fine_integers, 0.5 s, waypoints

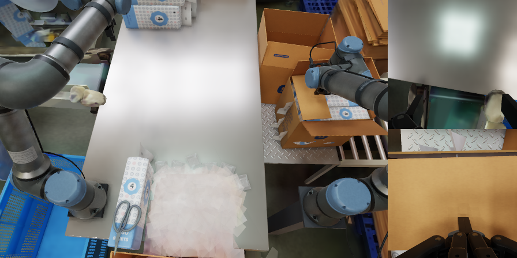R 518 -528 382, 0 0 -100, 100 5 0, 1. L 660 402 595, 0 0 -100, -99 -15 0, 88. Camera -201 27 1415, 44 2 -90, 3 -100 -1
51806,-52846,38182,-21643,-22731,29,68,65950,40164,59510,-23857,20407,-43,8760

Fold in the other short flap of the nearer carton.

55271,-64197,43862,-21643,-22740,37,23,65951,40162,59522,-23855,20400,-51,8760
